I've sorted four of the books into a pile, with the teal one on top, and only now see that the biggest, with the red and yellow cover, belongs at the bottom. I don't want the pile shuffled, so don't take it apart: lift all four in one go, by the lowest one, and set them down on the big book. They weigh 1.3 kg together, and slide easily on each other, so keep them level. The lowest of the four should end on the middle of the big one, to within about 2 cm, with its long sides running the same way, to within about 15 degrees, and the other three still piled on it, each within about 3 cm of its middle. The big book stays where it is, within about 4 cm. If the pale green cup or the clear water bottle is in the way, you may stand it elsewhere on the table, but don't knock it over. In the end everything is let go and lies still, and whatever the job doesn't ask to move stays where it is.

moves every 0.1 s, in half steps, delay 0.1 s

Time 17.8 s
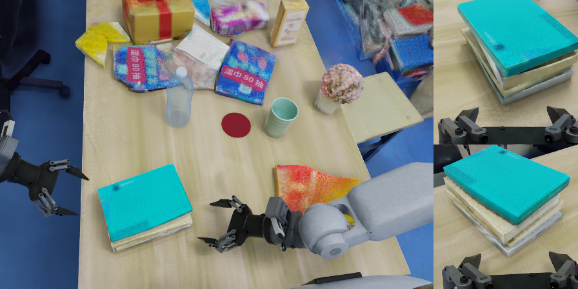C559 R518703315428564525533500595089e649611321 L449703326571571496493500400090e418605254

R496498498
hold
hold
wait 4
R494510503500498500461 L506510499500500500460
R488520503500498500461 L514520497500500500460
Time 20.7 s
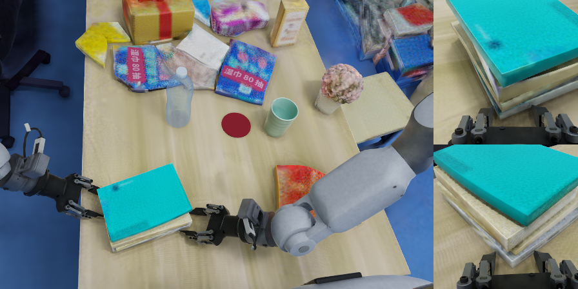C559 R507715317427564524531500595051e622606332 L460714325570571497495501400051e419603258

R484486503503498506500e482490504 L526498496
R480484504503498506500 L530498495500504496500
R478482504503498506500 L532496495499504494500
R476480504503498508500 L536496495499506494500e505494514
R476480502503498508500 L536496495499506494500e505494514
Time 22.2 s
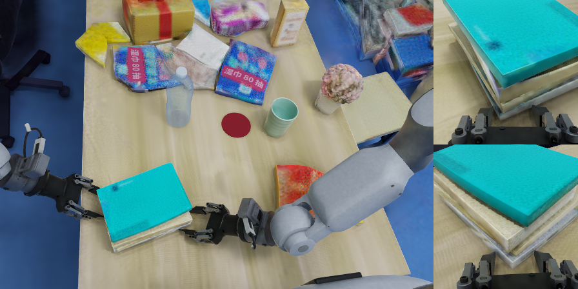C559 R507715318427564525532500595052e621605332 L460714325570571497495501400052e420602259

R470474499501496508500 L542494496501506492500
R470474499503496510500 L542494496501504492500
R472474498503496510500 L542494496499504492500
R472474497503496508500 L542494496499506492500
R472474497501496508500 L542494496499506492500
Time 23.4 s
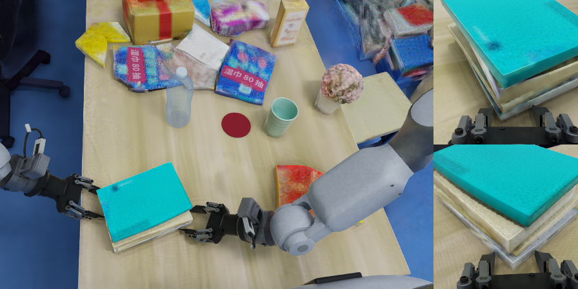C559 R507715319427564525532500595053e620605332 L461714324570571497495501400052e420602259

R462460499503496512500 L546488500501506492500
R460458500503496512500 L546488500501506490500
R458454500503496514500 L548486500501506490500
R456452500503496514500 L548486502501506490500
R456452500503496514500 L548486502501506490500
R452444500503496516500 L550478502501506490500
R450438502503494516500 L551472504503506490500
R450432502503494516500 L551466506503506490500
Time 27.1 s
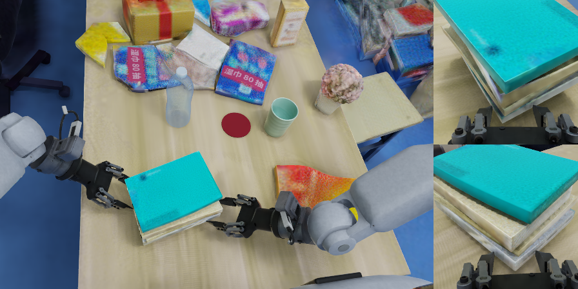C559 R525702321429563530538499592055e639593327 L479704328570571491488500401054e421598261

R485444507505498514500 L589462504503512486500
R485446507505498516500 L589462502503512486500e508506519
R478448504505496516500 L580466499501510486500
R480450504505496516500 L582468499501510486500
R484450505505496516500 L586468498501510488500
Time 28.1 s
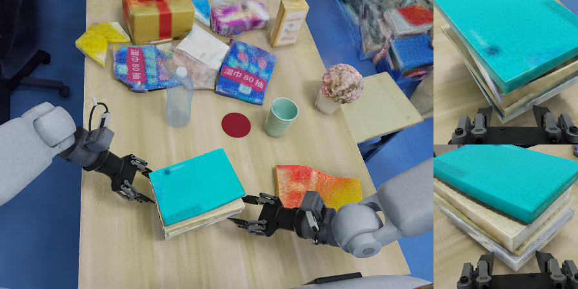C559 R538700322430563534543499590055e651588320 L493702331570570487482499402055e423598268

R476452504507496513500 L578468495501510486500
R476454502507496513500 L578470493501510486500
R482454504505496516500 L584470495501510486500
R488454505505498516500e530494477 L590468496501510486500
R489454507507498513500 L590468496501510486500
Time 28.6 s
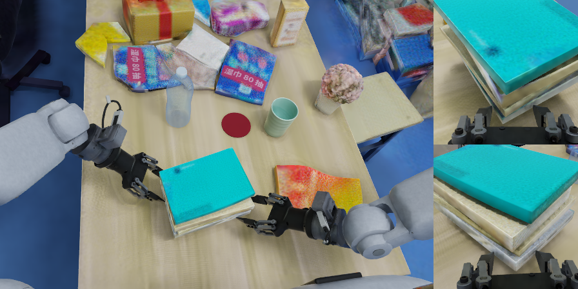C559 R543700323431563535545499589055e655587317 L498702332570570485480499402055e425598271

R488454505507496513500 L590468494501510486500
R488454505507496513500 L592468494501510486500
R488454505505496514500 L592468492499512486500
R478454504505496514500 L580466491499510486500
R476452506507496513500 L578466491501510486500
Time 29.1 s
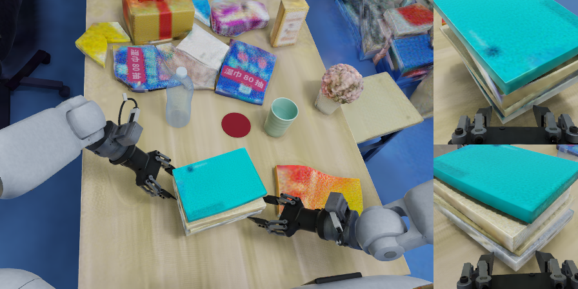C559 R550700323432563537547499588055e662586311 L505702334569570483478499403055e428598276

R481452508507496513500 L584466493501510486500
R489454507507496513500 L590468494501510486500
R488454505507498513500 L592468492501510484500
R486454505507498515500 L589466490499510486500
R486452505507496515500 L589466490499510486500
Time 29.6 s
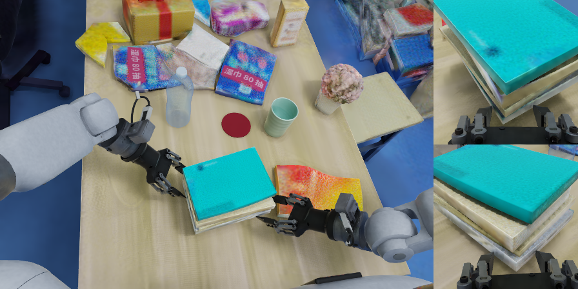C559 R556700324433563539549499587055e666584307 L512702335569570482475499403055e430599279

R487452509507496513500 L590464494501510484500
R477452508507496513500 L580466491501510484500
R477452508507496513500 L580466491499510486500
R483452508507496513500 L585464490499510486500
R487452509509496513500 L589464490499510486500
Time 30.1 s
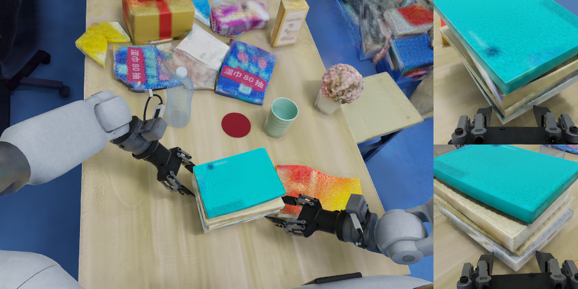C559 R562700324434564540551499586056e671583301 L518702337569570480473499404055e433599284

R487452509509496513500 L589466490499510484500
R487452509507498513500 L589466490499510484500
R485452509507498515500 L589464490501510484500e529494532
R485452511509496515500e523498466 L589464490501510484500e529492534
R475452510509496513500 L579464487499510486500
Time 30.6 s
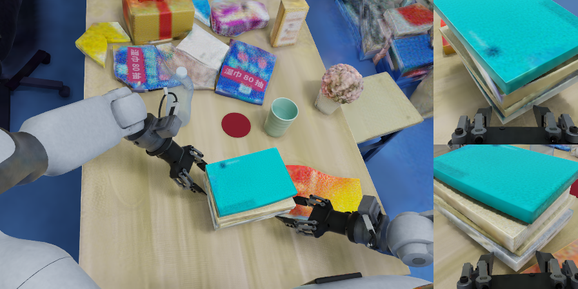C559 R569700325435563542554499584056e676582294 L526702338569569478470499404055e437599289

R475452510509496513500 L579466487499510486500
R481452508507496513500 L585466484499510484500
R485452507507496513500 L589466484499510484500
R485452511509496513500 L591466486499510484500
R485452511509496513500 L591464488499510486500
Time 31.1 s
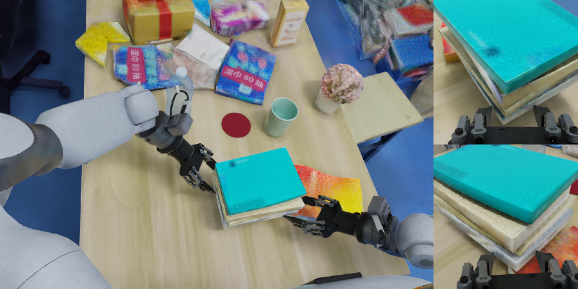C559 R575700325436564543556499583056e679581289 L531702340568569477468500405055e441599293

R485452511509496513500 L591464488497510486500
R485450513509496515500 L591464488499510484500
R475452510509494515500 L581464485499508484500
R473452510509496513500 L581464483499508484500
R477450510509496513500 L585464484499510484500
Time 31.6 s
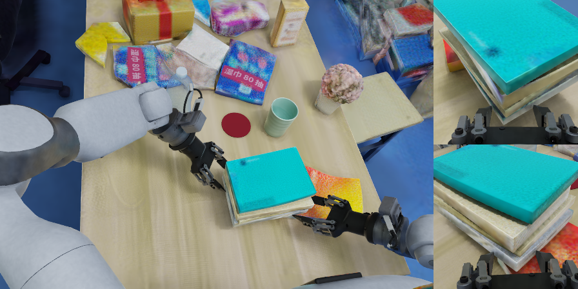C559 R580700326437563544557499582056e681578284 L537702341568569475466499406056e446600297

R483452512509496515500 L591464486497510484500e537498529
R483452512509496515500 L591462484497510484500e537496529
R481452512509496513500 L591464484499510486500
R481452512509496513500 L591464482499510484500
R481452510509496513500 L593464482497510484500
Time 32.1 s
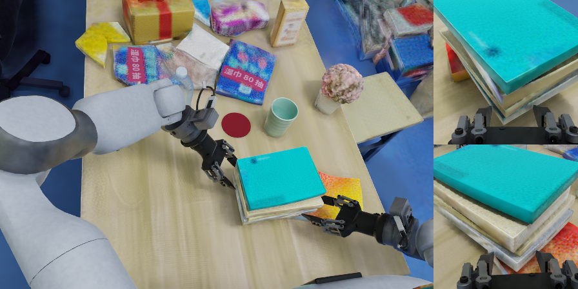C559 R587700327438563546559499580056e680575283 L545702343567569473463500407056e451600301

R471452511509496513500 L580464479497508484500
R471452513509496515500 L581462481499508484500
R477452512509496515500 L589462480497508484500
R483454514509496513500 L595464482497510484500
R481454514509496513500e508494475 L593462482497510484500
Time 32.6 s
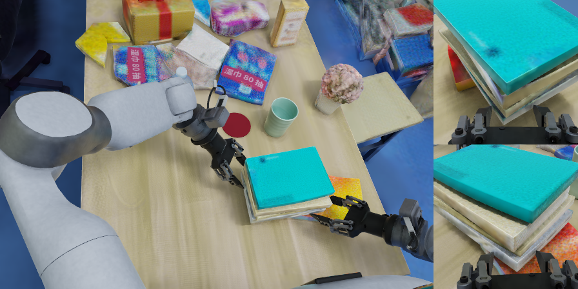C559 R593699327439563548561499579056e680572282 L550702344567569472462499408056e456600304

R479454514509496513500e511498471 L593462482497510484500e540498525
R479456514509496513500 L593462480497510484500e542498522
R479456512509496513500 L592462478497510484500
R469454511507494515500 L582462475497508484500
R469456511507494515500e510502475 L582464475497508484500
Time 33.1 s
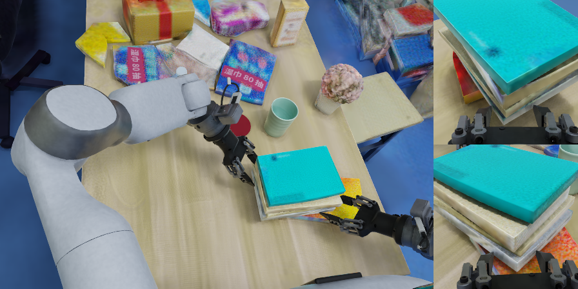C559 R599699328440563549563499578056e680570279 L557702346566569470459499409056e462601308

R473454512509496513500e513502471 L588464476497510484500
R479456514509496513500 L594464478497510484500
R479456514509496513500 L594462478497510484500
R479456514509496513500 L594462476497510484500
R477456514509496513500e510500475 L594462476497510484500
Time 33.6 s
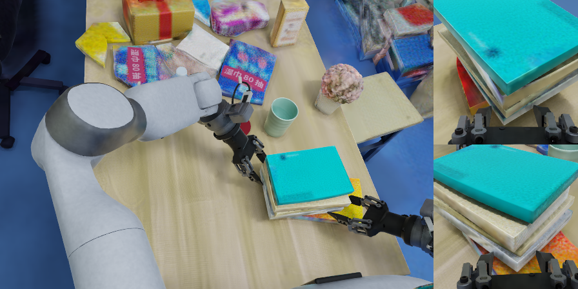C559 R605699328441563551565499576056e681568276 L564702347565569468457499410056e467602310

R477456514509496513500e513504469 L594462476497510484500
R467458515511496515500 L582462473497508484500
R467460515511496515500 L584464472495508484500
R471460515509496515500 L590464472495510484500
R477460516509496513500 L596464473497510484500
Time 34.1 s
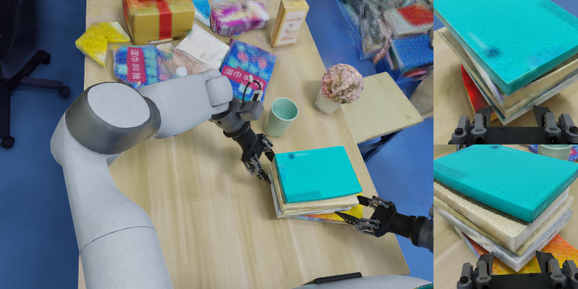C559 R610700329442563552566499575056e682568273 L569702348565569467455499411056e473604312

R478460518509496513500e510504473 L596464473496510482500
R478460518509496513500e513508469 L596466473494510482500
R476462518511496513500 L594466472494510482500
R474462518511496513500 L594466472495510484500
R467462517511496513500 L586464468495508484500
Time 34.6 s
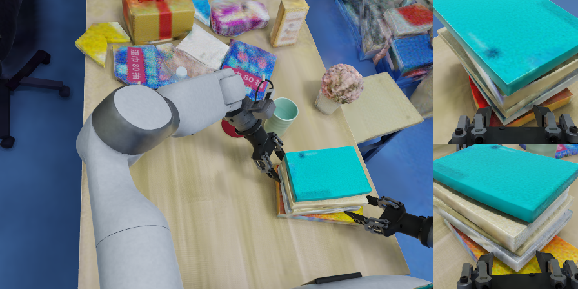C559 R617700330444563553568499573056e683568269 L576703350564568465453499412056e480607314

R463466515509494513500e514518475 L580470469497506484500e524520504
R461472515509494513500e518524472 L576474469495506484500
R461476517509496513500 L574478471495508484500
R459472516509496513500 L570474472497508484500
R459474512509494511500 L564476470497506486500
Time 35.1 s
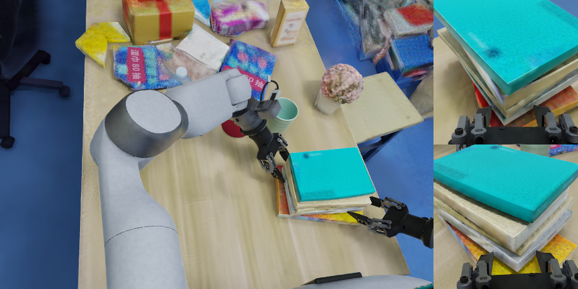C559 R620702330444563554569499572056e685571267 L579705351564568464452499412056e483610315

R459476510507494511500 L556480471497504486500
R461476508507494511500e510516481 L554482471497504488500
R460478506507496509500e510516481 L550484473497504488500
R462478505507496509500 L546486474497504490500
R460476506505494510500 L546486474497504490500
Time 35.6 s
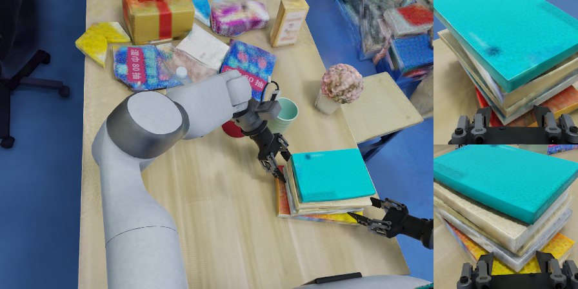C559 R620704330445563555569498572056e686573265 L580705351565567464452500412056e483610315

R462476505505494510500 L542486476497504492500
R464478505505496510500 L538488479497504492500
R466480505505496508500 L536488481497504492500
R468480503505496508500 L533488483497502492500
R470482503505496508500e507510485 L531490485497502494500
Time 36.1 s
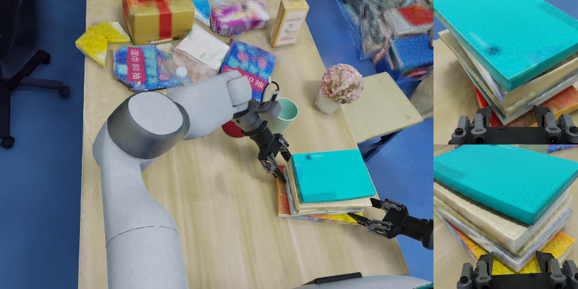C559 R620704330445563554569498572056e686573265 L580705351565567464452500412056e483610315

R472482502503496508500e507510483 L527490488497502494500
R474484502503496508500 L525492490
R476484502505496506500 L521494490500500496500
R478486502505496506500 L519494492
R478486502503496506500 L518494494
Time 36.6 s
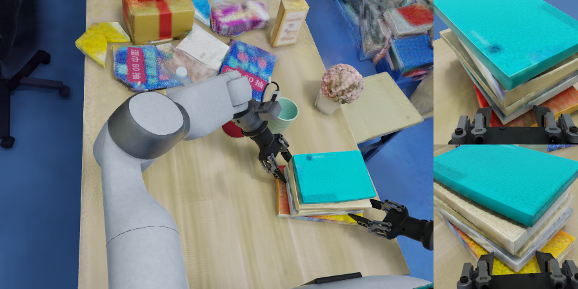C559 R621704329445563554569498572055e687574263 L580706351565567464452500412055e483611315

R478486502503496506500 L518492494
R478486502503496506500 L518492494
R478486502503496506500 L518492494
R478486504505496506500 L518492494
R478486504505498506500 L518492494
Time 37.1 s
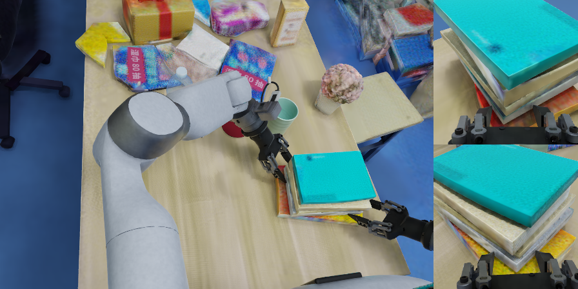C559 R621704329445564554569499572055e687574263 L580706351565567464452500412055e483611315

R478486504505498506500 L518492494
R478486504503498506500 L518492494
R478486504503496506500 L518492494
R478486504503496506500 L518494494
R478484504505496506500 L517494492
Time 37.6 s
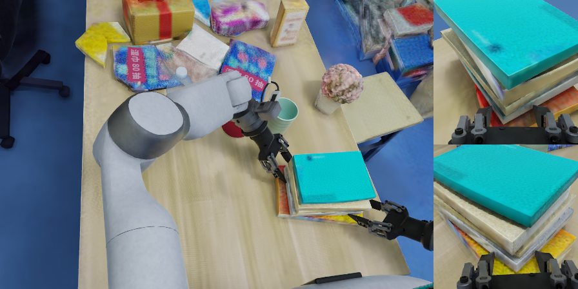C559 R621705329444564554569499573054e687574263 L580706351565567464452500412055e483611315

R478484504505498506500 L517492492
R478486504505498506500 L518492494
R478486504503498506500 L518492494
R478486504503496506500 L517492492
R478486504505496506500 L517492492
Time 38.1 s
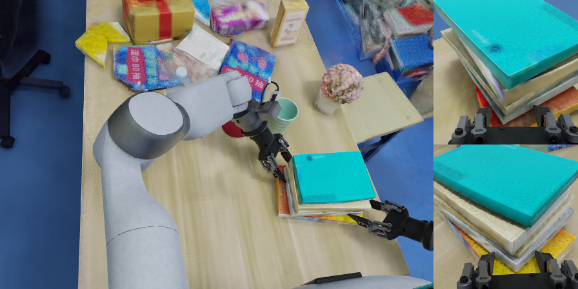C559 R621705329444563554569499572054e687573263 L580706351565567464452500412055e483611315

R486488501502498504536 L508494497500500498535
R494490497502498502536 L500494502500500498535
R507498491500500498526 L490498505500500500525
R511504493498500498508 L491498509500500502508
R518474478 L475468516
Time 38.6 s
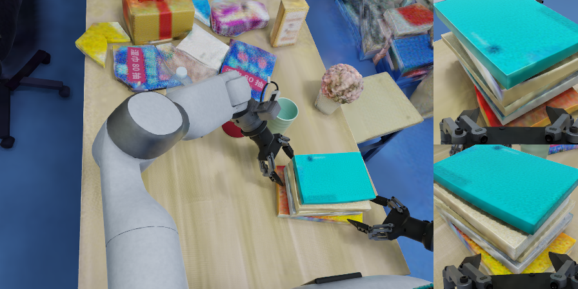C559 R620703328444563554568499573089e686570263 L579705351565567464452499412088e482610315

R535444469 L460440526
R526462476 L472454525
R505490490e497488486 L495484509
R496498496e505504486 L504500496
R496500498 L504500498
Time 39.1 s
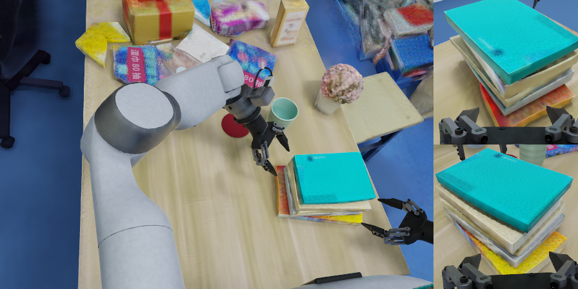C559 R625696324444563554569499573089e682562263 L574698354565567464452500412089e480606314

R496502496
R496502496
hold
hold
hold
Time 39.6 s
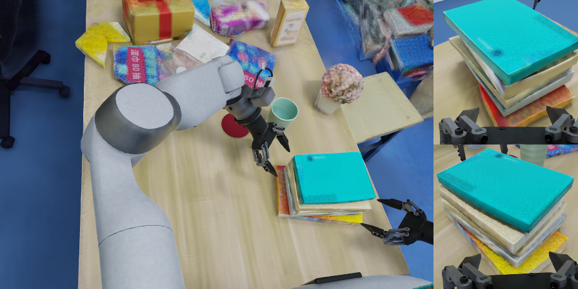C559 R625696324444563553568499573089e682563262 L574698354565567464452500412089e480606314

hold
hold
hold
hold
hold
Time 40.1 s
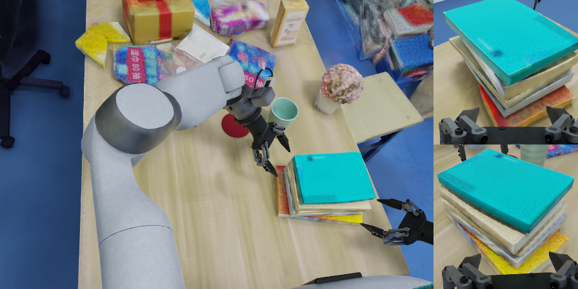C559 R625696324444563553568499573089e683563262 L574698354565567464452500412089e480606314

hold
hold
hold
hold
hold
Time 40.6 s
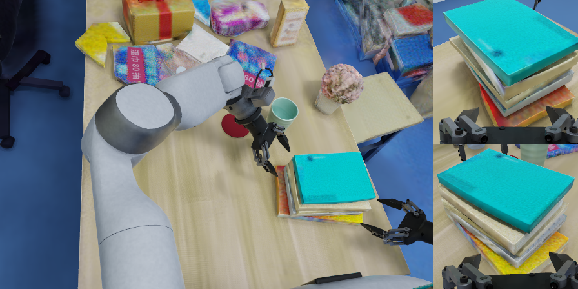C559 R625696324444563553568499573089e683563262 L574698354565567464452500412089e480606314

done
